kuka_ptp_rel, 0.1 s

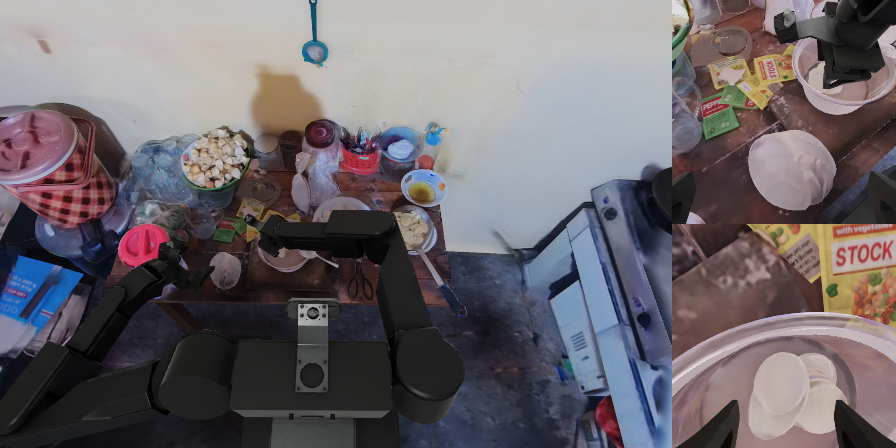R joints -73 -7 106 -67 -75 -22 63, 469 143 85, 25 6 -97, 84 -52 18, 55. L joints -28 -69 15 118 67 -16 -32, 341 331 228, 66 -49 -57, -59 -80 0, 99. Camera -131 -30 1219, 51 -1 -86, 1 -100 1

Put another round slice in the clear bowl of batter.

R: PTP_REL {A1 -0.95, A2 0.26, A3 -0.15, A4 -1.02, A5 0.23, A6 -0.17, A7 1.41}
R: GRIP(55.1)
